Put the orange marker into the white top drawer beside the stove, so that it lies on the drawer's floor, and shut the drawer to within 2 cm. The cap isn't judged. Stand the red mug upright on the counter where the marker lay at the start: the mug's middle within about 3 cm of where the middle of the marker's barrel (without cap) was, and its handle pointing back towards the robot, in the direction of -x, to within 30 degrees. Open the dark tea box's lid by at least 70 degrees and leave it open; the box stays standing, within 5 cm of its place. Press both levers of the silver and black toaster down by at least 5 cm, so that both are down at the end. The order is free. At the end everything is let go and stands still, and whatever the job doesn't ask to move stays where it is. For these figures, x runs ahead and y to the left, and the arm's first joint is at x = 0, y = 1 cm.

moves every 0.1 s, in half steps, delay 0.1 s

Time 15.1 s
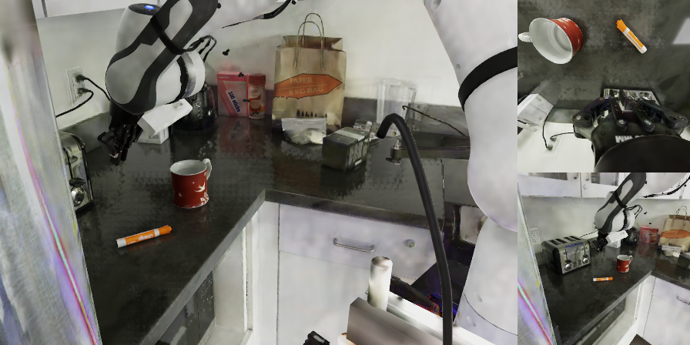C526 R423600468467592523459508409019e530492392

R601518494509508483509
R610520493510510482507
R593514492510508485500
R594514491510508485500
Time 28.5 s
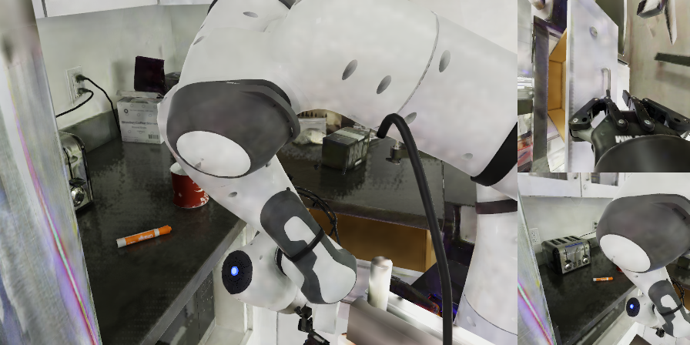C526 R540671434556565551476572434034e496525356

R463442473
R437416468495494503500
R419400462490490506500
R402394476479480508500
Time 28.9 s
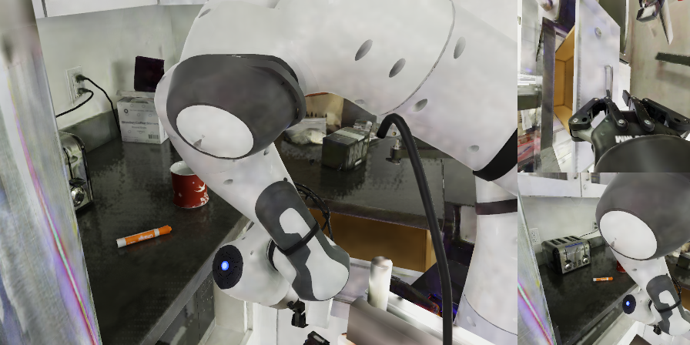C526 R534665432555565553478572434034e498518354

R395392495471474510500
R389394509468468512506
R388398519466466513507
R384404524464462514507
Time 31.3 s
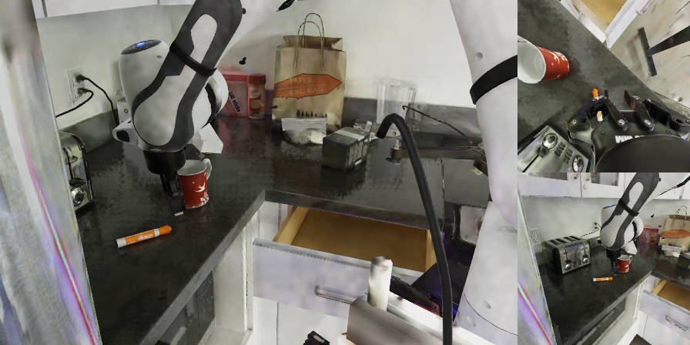C526 R457618441506599514536511407042e531483380

R417536528487486505500
R426536525487490505500
R430534523489490504500
R436532521489492504500
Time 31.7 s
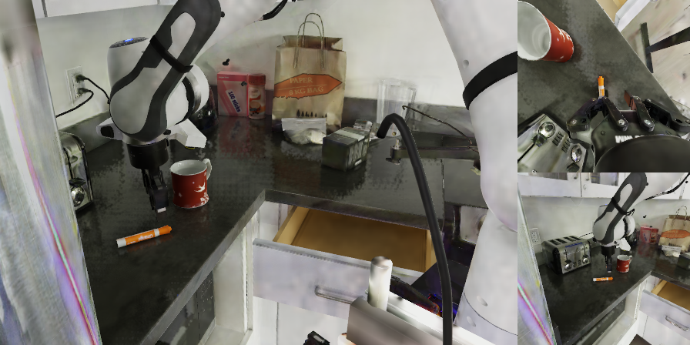C526 R447619444503600507544505410042e528488385

R445532521491494505500
R453530519493498504500
R459530517493498504500
R461530516495498503500
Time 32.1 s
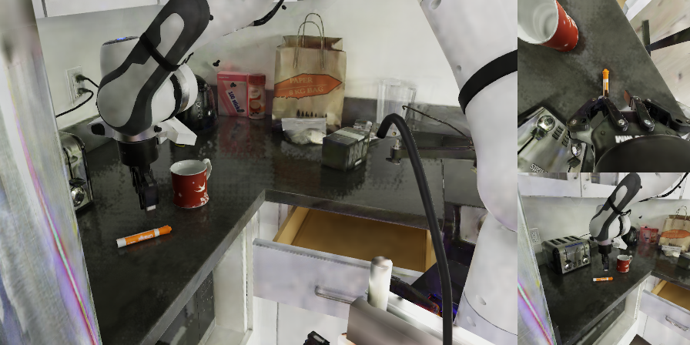C526 R442619445502600503548502412042e526492388

R461530516495498503500
R463530515495500503500
R469530514495502503500
R475530513
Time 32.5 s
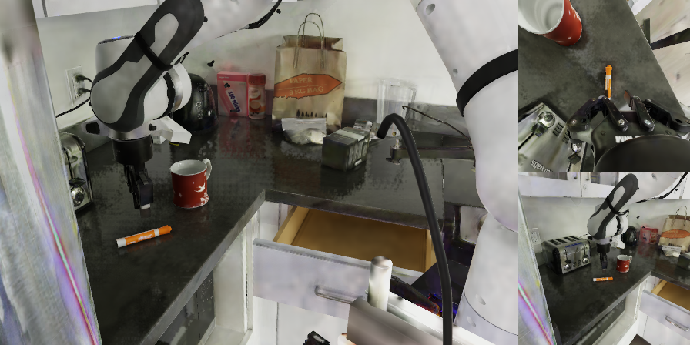C526 R438619445501600501550501414042e525494390

R479530512
R483530510
R484530509
R486526508
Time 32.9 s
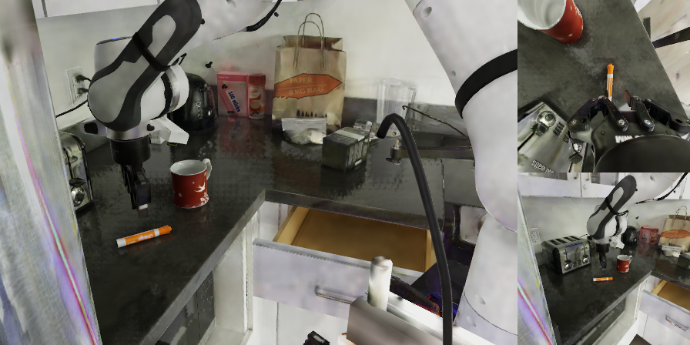C526 R437620446501600500550500414042e525496391

R490520506
R491510505
R495500503
R498496501
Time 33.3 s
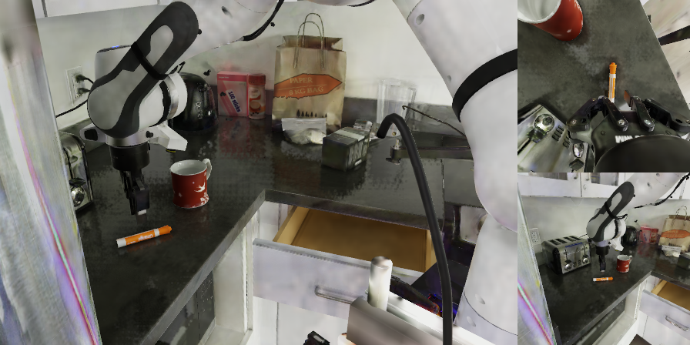C526 R436624447501600499550499413042e523499392

R500494500
R502496499
R503496498
R503496498
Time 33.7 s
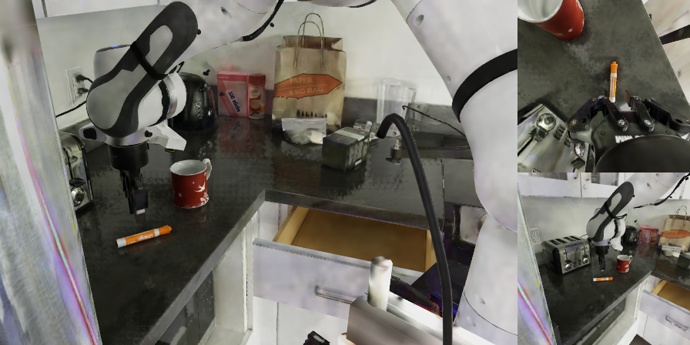C526 R435624447500600500549500413042e523500392

R503496498
R503498498
R503498498
R503498498
R503498498
R505498497
R505498497
R505498497
R505498497
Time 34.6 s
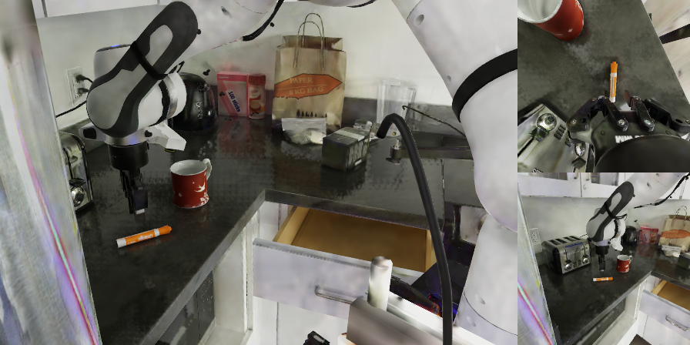C526 R435623447500600500549500413042e523499392

R504498500
hold
hold
hold
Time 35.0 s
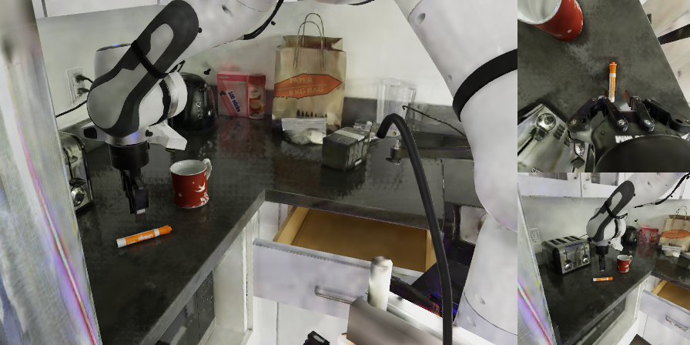C526 R435623447500600500549500413042e523499392

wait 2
R502532503500498500500
R506560506
R506576506500496500500
R502576508
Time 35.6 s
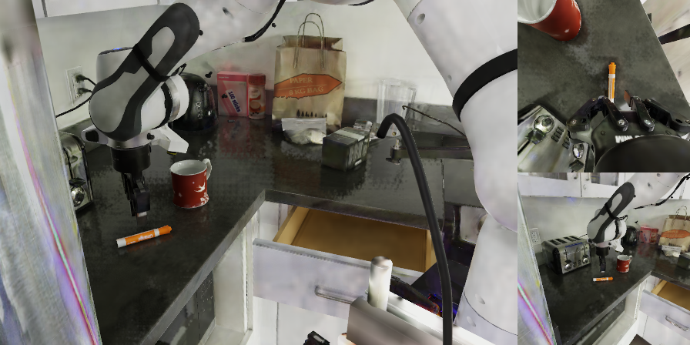C526 R436626446500600500549500413042e523499392

R499564510
R494552510502494499500
R494544513502494499500
R492532514502494499500
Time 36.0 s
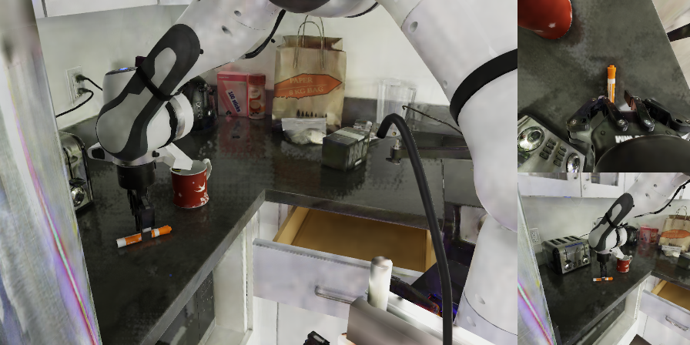C526 R438634446500600499549499413042e522503394

R490524515503494501500
R489518516503494501460
R489514516502494499460
R490514515502494499460
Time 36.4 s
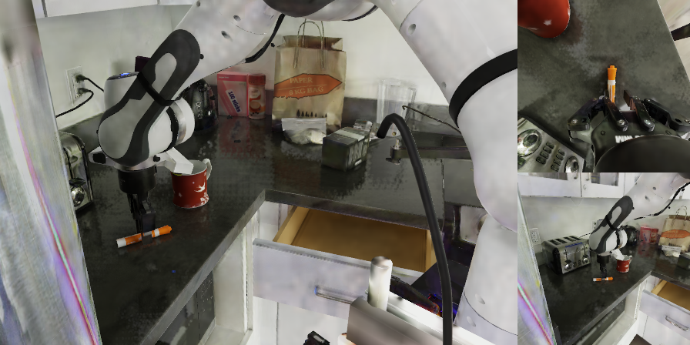C526 R438636446500600499549499413035e521504394

R489514513502494499471
R491514512502496499480
R493514509502496499484
R494514506499496498484
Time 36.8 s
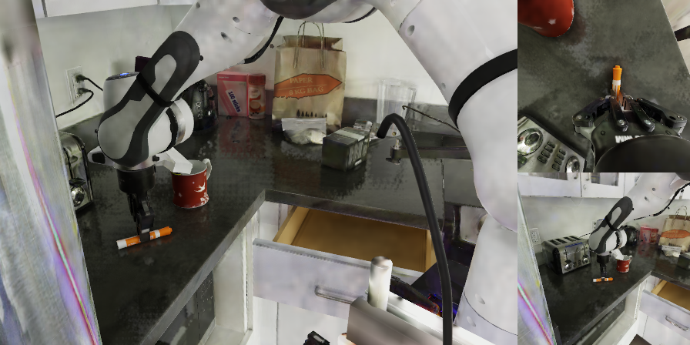C526 R437636447499600500550500413016e521505395

R498514504499498498484
R500514500
R502514496
R504514495
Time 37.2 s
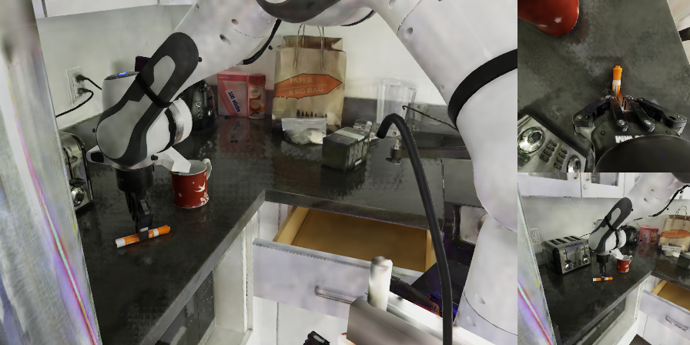C526 R436636448499600500551501414016e521506395

R506514494
R506464494
R508416493
R508416493
R507424491
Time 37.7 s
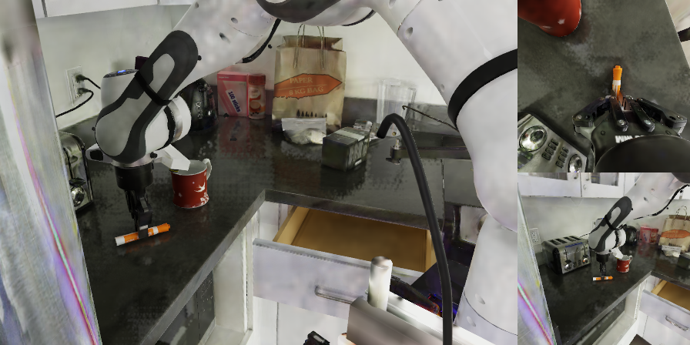C526 R436634449500600501551501414016e521505395

R508446486
R510466482
R512478481
R512478481
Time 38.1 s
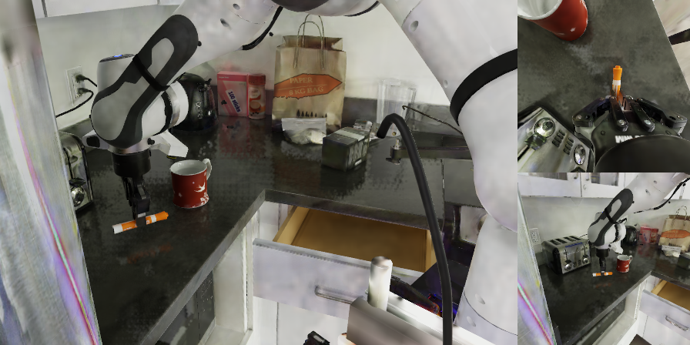C526 R435628450500600501551501414016e522502394

R511478484
R511480487
R508486490
R505494492
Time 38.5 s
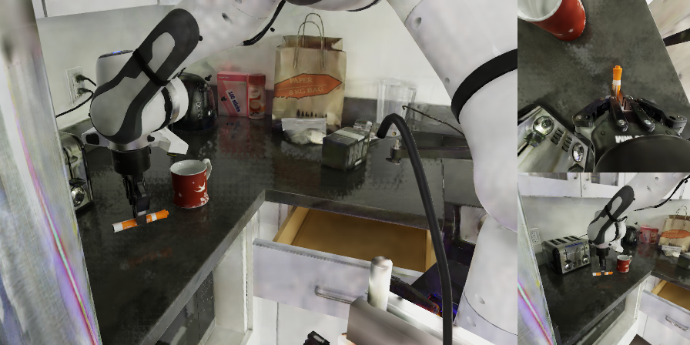C526 R436626448501600501551500414016e523501393

R502500496
R499504498
R496504500
R495504503
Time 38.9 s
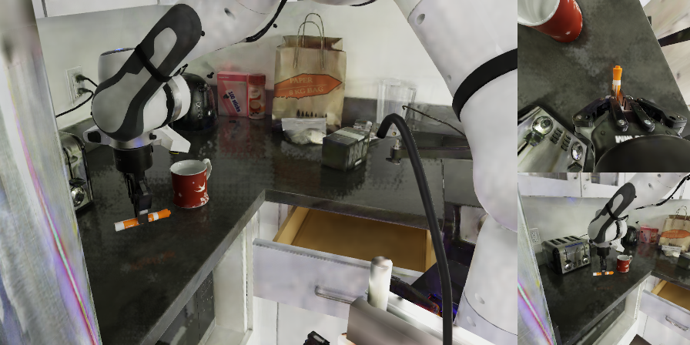C526 R437625447501600500550499414016e524499393

R495502503
R495502503
R495502503
R495502503
R495502503
R495502503
R495502503
R495502503
R495502503
R495504503
R497504502
R497504502
R525506511500514500490
R554508517500528500490
R561508517502530499490
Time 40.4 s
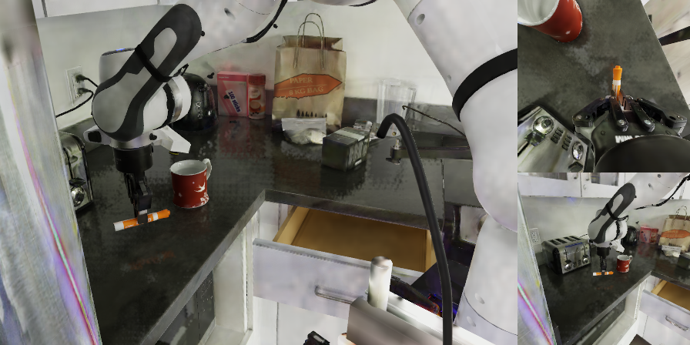C526 R437625448500600499549499413016e524499393

R582506517502536499490
R595498511501542497490
R584490504501538497490
R593484503501540497490
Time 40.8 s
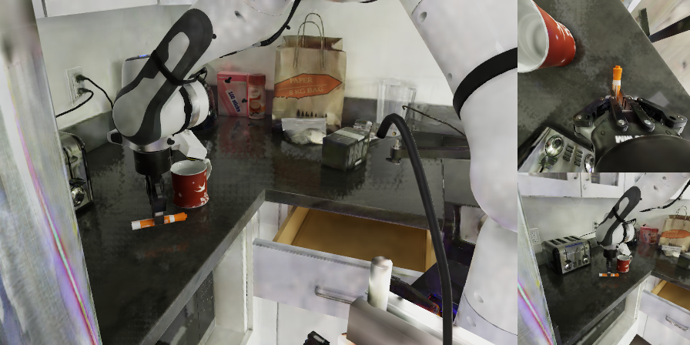C526 R446629453499600499534499406016e527498394

R598484505503544498490
R586484500503538498490
R593486501501540497490
R598486500501544497490
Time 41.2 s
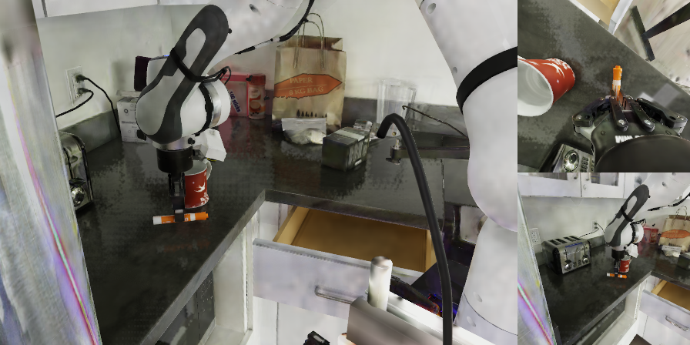C526 R457629456499600499517500401016e530494394

R584486497501538497490
R591484500501540497490
R593484501502544499490
R582484498502538499490
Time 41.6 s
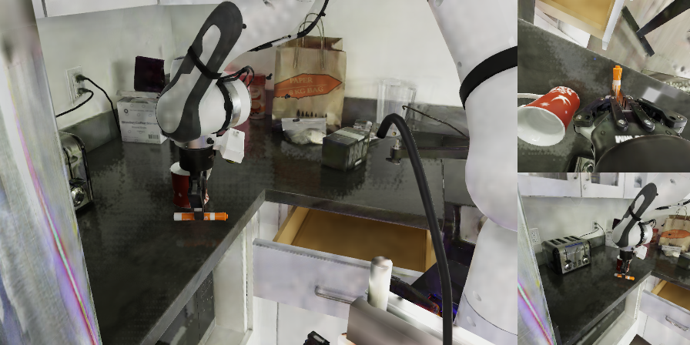C526 R468630459500600499498499400016e534491394

R588484499502540499490
R593482501501544497490
R580482497501538497490
R585482499502540499490
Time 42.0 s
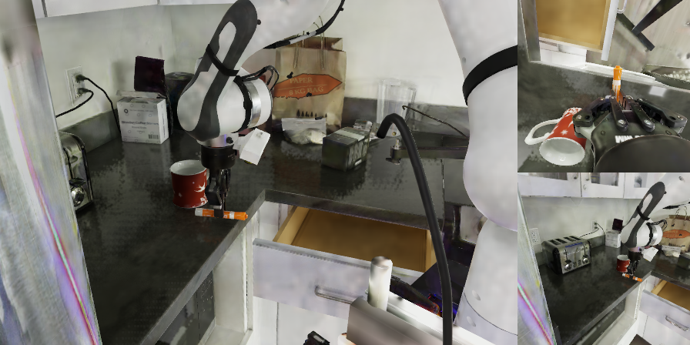C526 R479630462500600500479500402016e537488394

R590482498500544500490
R576484495500538500490
R584484497500540500490
R588484499502544499490
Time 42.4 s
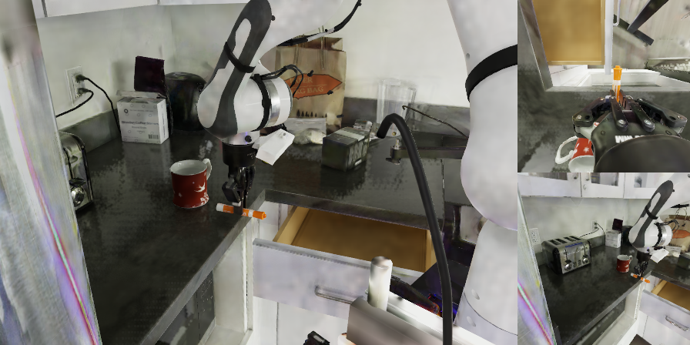C526 R490630464500600500462499408016e540486394

R574486496501538497490
R580488497499540498490
R583492500500544500490
R571492498500536500490
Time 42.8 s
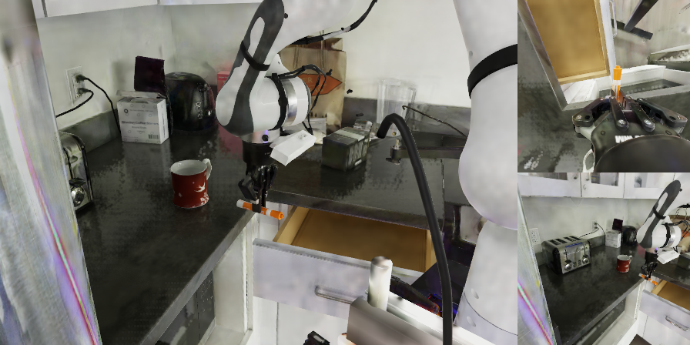C526 R500630467500600500448500415016e543484394

R578496498500538500490
R581498499500544500490
R567496495500538500490
R572502497500540500490
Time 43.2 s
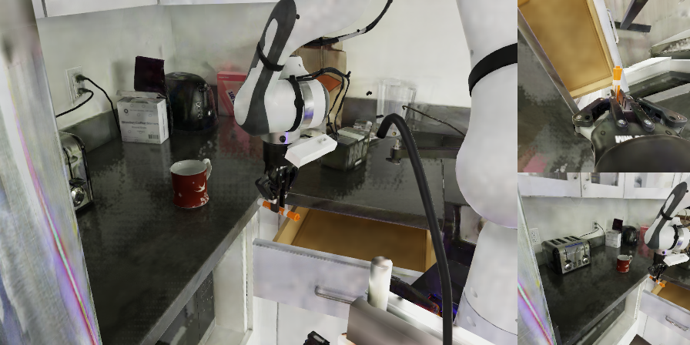C526 R512632470500600500431500428016e546484395

R576506499500544500490
R563506497500536500490
R570512501499538498490
R574520503499542498490
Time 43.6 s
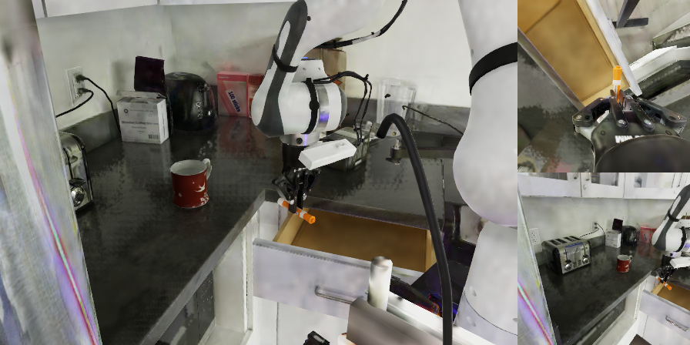C526 R522633472499600500420499440016e548484396

R561520501501538497490
R565530504501542497490
R568540504499546498490
R549532501500536500490
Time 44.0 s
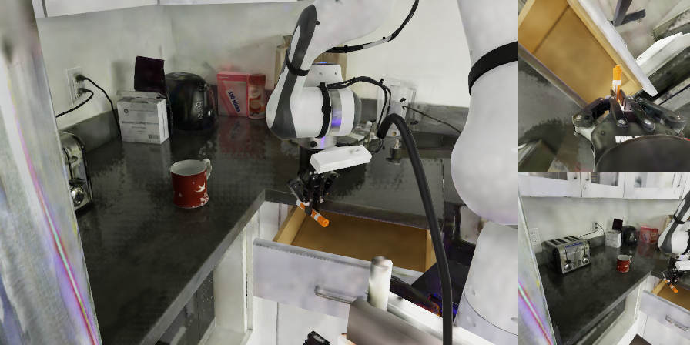C526 R533637474500600500409500458016e550485399

R542550501499526498490
R532564502499520498490
R524572502500516500490
R511586503500512500490
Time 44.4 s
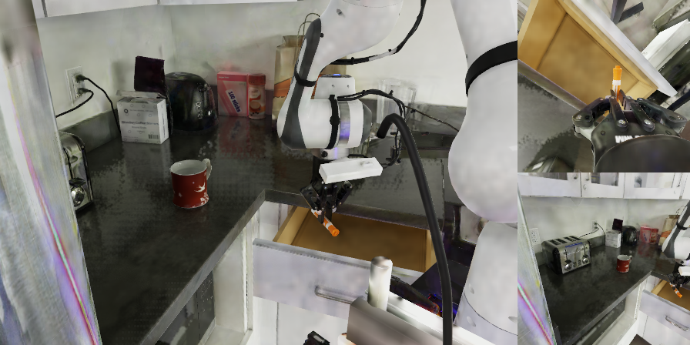C526 R540644474500600500405500469016e550489403

R502596503500508500490
R495602503
R491578505
R492574507
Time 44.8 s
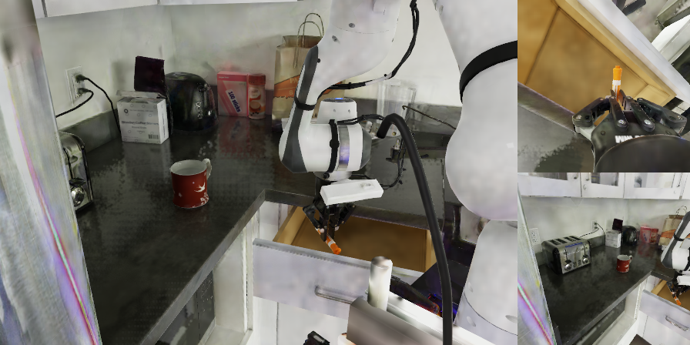C526 R542657474501600500404501472016e549498410

R491568508
R492564507
R492558507
R494552506
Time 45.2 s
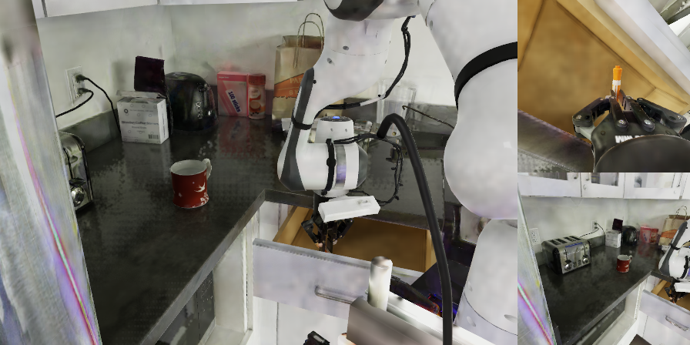C526 R542665474501600500404501473016e549505414

R493538504
R493530504
R492524502
R492522502
